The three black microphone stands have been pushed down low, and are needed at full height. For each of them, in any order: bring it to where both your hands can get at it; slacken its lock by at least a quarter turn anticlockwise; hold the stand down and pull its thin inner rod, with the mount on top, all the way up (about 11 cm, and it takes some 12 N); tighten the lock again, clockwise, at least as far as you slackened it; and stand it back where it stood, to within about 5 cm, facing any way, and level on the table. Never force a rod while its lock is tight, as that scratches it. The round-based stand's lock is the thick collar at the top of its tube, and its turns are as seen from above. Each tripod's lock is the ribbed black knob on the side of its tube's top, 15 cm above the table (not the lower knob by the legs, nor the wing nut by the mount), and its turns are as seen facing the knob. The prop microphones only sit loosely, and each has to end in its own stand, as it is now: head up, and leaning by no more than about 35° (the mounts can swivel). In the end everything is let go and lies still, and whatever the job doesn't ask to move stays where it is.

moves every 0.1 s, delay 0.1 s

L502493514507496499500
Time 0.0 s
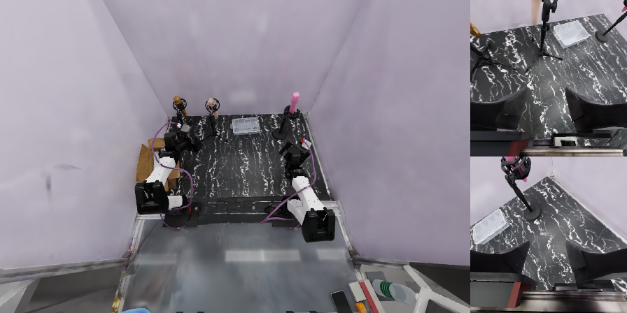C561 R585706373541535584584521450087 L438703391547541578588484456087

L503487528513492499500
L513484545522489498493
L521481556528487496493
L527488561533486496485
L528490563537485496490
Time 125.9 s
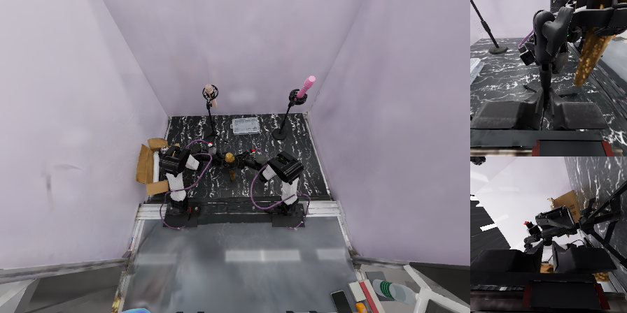C561 R489709363410502544484591463021 L489721365599500489489499401013

R500501499500500500479 L498519487487502504490
R500501499500500500479 L498519487487502504490
R499504499510499494490 L498518487487502504490
R499507498520499488490 L498519487487502504490
R500507499533499481490 L498518487487502504490
R500507499542499476490 L498518487487502504490
R500506500546499473490 L499518487487502504490
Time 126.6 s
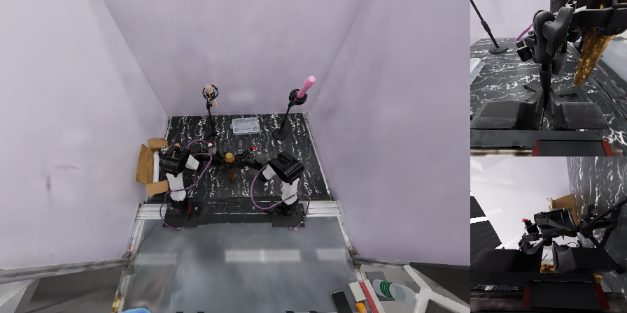C561 R489709363411501545491598480022 L489721365599500489489499401013

R501505501547499472490 L498519487487502504490
R501504501545499473490 L498518487487501504490
R501502500544499474490 L498518487487502504490
R500498499535499480490 L498519487487502504490
R500495498526500486490 L498518487487502504490
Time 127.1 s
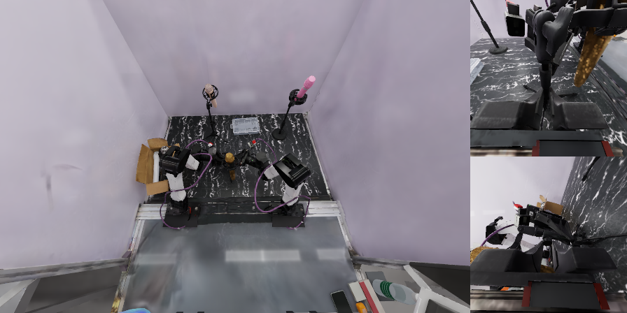C561 R490709363410502544518593532022 L489721365599500489489499401013

R500495499516500491490 L499519487487501504490
R500495499510500495490 L499519487487501504490
R500496500506500497525 L498519488487501504490
R500496500504500499525 L498518488487501504490
R500495499503500499524 L498518488487501504490
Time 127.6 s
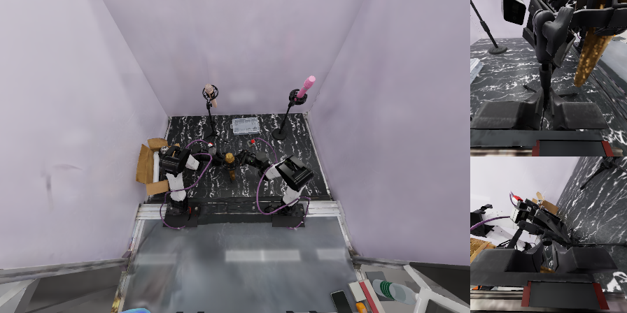C561 R489709363410503544526585546033 L489721364599500488488499401013

R500494500 L499518488487501504490
R500494500 L499519488487501504490
R500494500 L499518488487501504490
R500496501 L498518488487501504490
R499495500491500506500 L498518488487501504490
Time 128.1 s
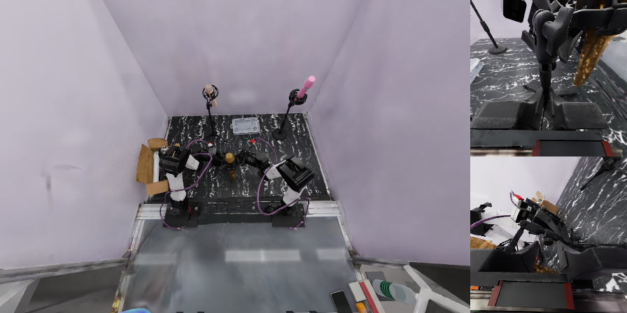C561 R489708362410503544526583548046 L489721364599500488488499401013

R499494499481499512500 L499519488487501504490
R499495499467499519505 L498519488487501504490
R500498500458499524505 L499518488487501504490
R500502500453499525500 L499518488487501504490
R501503501451499526500 L499518488487501504490
